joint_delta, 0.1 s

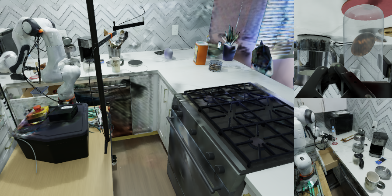R joints 15 8 48 -133 -79 101 135, 428 332 85, 81 -41 -41, 44 90 -3, 60. Camera -1355 -348 727, 85 -16 -50, -19 -98 0

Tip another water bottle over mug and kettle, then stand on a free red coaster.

R507521499520498481520460
